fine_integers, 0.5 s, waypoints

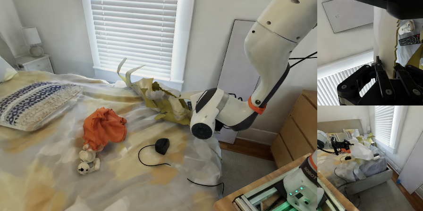R 492 114 270, 72 -66 -20, 4 33 -94, 19. Camera -68 646 712, 75 -35 -56, -40 -91 4
49156,11373,26976,-5600,19468,-14051,1871

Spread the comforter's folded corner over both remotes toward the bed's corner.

49976,8364,31758,-5875,19596,-13789,4
